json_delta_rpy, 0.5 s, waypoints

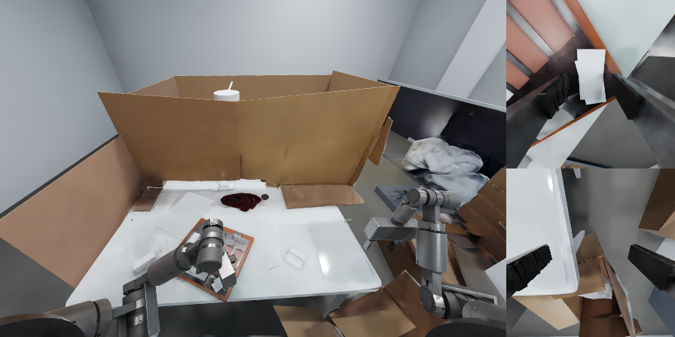R 472 -536 58, -1 2 -100, -1 -100 -2, 96. L 358 115 50, 0 0 -100, -86 -50 0, 51. Base. Camera 58 -2 767, 82 1 -58, 1 -100 0

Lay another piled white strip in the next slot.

{"right": {"position": {"x": 0.0, "y": -0.1, "z": 0.0}}, "left": {"position": {"x": -2.0, "y": 0.0, "z": -18.0}}}
